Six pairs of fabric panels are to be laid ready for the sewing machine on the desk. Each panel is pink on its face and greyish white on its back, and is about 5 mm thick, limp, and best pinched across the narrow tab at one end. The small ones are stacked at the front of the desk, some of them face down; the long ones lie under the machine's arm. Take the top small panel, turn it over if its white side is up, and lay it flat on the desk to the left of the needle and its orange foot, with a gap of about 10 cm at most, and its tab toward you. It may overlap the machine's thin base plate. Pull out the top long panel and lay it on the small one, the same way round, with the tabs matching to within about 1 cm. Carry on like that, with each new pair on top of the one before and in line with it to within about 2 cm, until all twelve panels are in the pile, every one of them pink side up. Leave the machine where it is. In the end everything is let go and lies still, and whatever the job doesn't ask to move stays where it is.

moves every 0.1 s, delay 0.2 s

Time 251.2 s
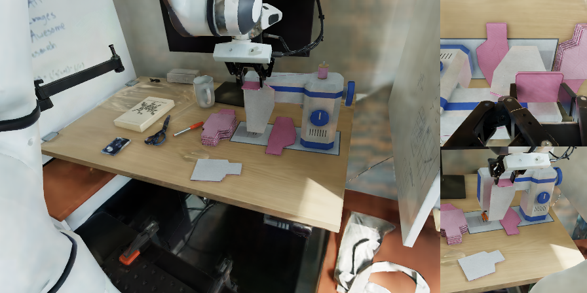C536 R510587443507596528405498532053e470471327

R458495505501503496490
R465496503501503497490
R465496503501503497490
R465496504501503496490
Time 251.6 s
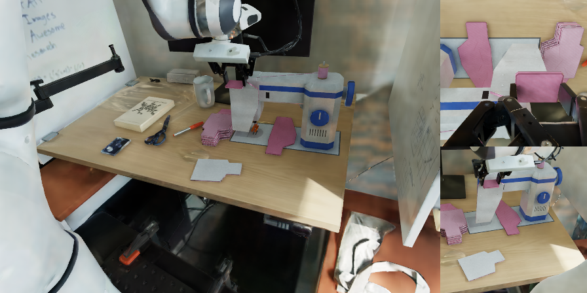C536 R500586447508595529405498532053e467470328

R461496506502503496490
R467496504502502497490
R470497510503502497490
R474497517503503496490
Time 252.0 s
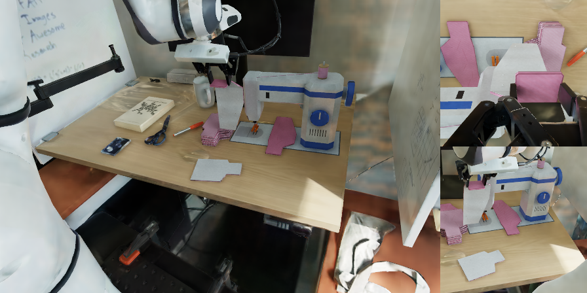C536 R488586451508595530405498532053e463469330

R473498524504503496490
R478498522503503497490
R487500531504502498490
R498502539505502498490
